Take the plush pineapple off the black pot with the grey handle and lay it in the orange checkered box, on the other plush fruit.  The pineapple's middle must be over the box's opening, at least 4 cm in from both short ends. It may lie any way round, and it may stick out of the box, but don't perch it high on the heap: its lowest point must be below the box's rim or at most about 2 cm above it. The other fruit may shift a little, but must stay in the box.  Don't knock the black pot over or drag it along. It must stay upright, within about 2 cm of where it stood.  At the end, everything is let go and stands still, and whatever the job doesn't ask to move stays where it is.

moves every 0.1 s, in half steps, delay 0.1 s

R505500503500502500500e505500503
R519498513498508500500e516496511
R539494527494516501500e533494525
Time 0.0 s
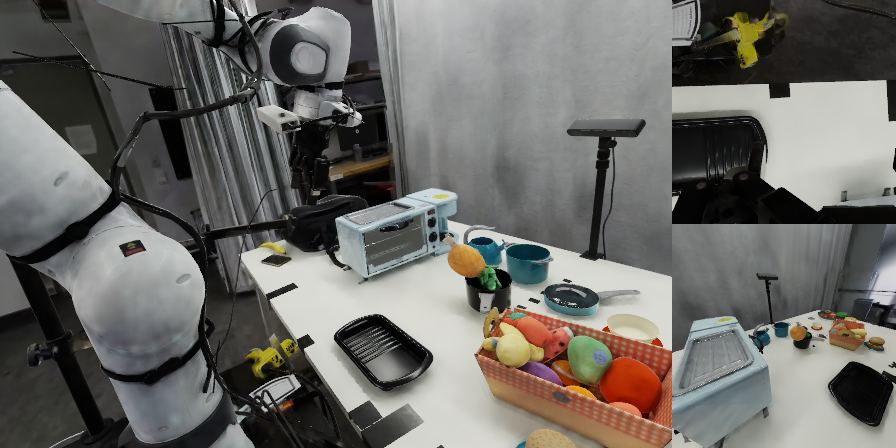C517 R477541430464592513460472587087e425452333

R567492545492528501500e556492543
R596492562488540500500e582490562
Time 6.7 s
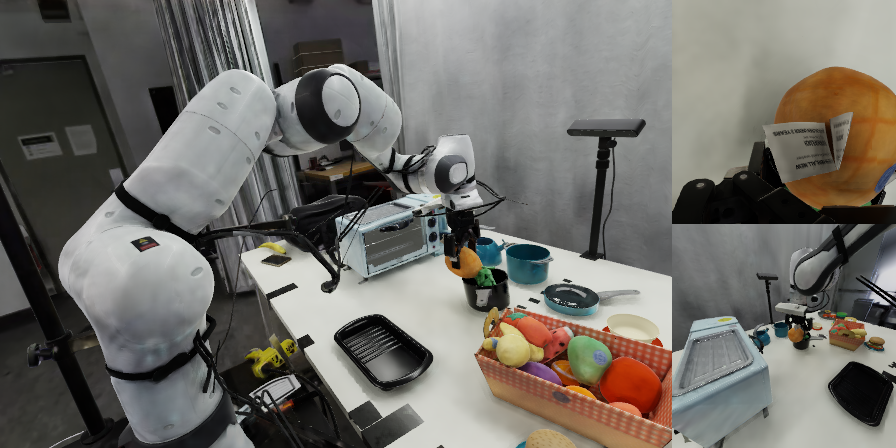C517 R574612462502600499574499567087e489498394

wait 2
R497504505
R496506509
R496504509498500500460
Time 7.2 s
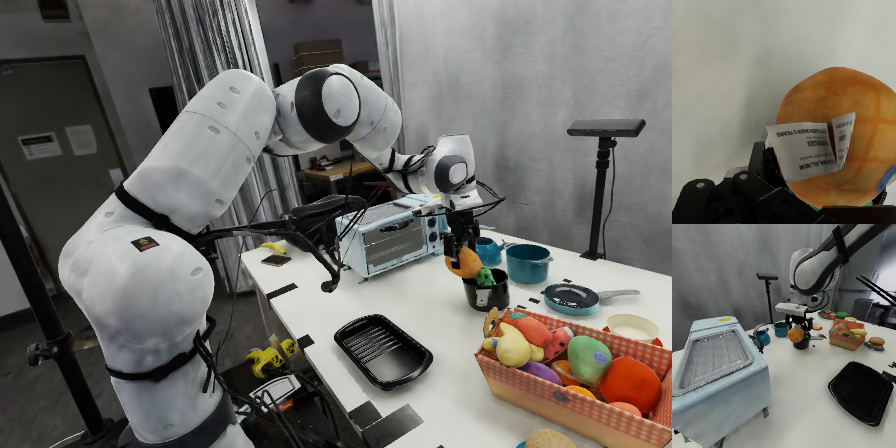C517 R574612462502600499574499567087e489498394

R497500509498500500460
R499498506498500500460
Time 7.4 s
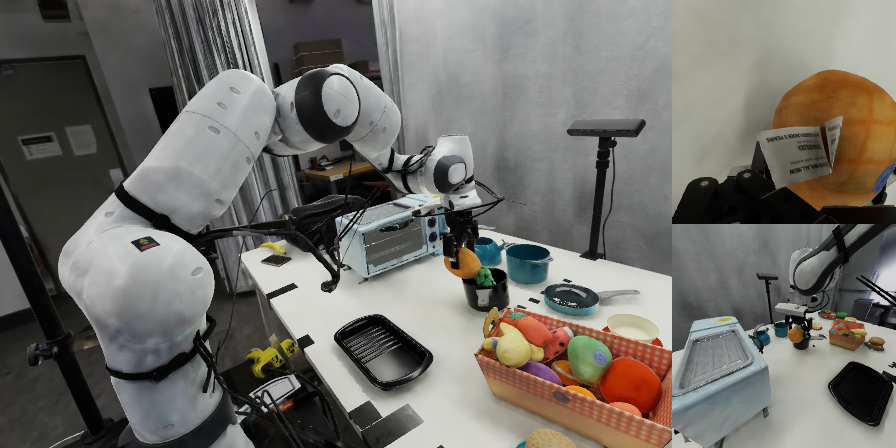C517 R573613463502600499574499568079e489498394

R501494504498500500460
R501492504498500500460
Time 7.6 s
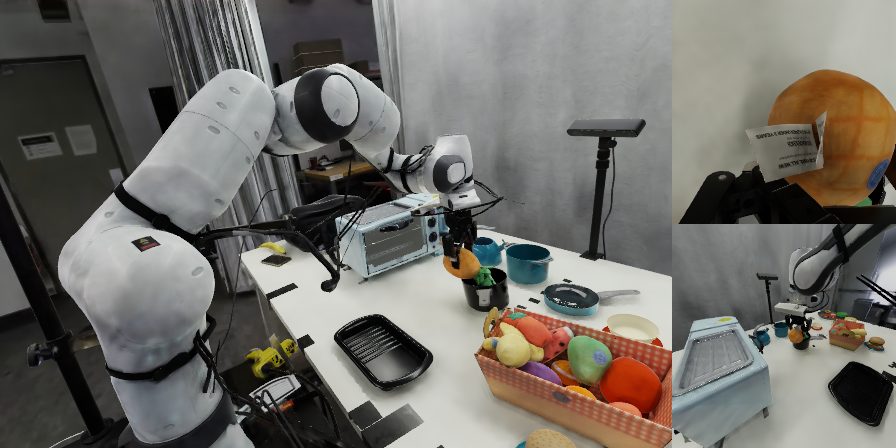C517 R573612463502600499573499568070e488498394

R499488504498500500460
R496474509498500500460
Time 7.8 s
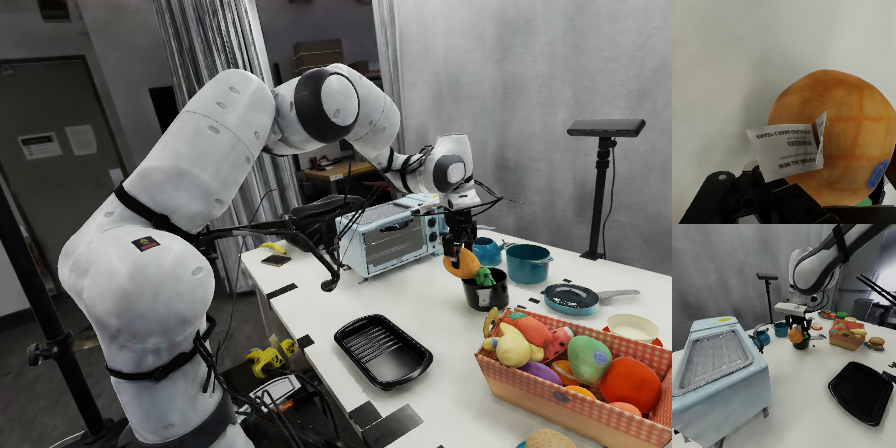C517 R573612463502600499573499568070e488498394

R494462509
R488440512
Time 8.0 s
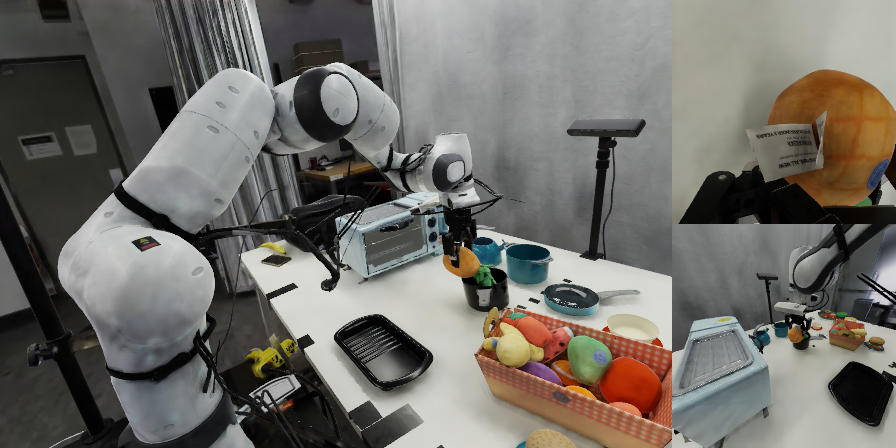C517 R573611464503600500573498568070e488497394

R486420511
R487400504496492499490
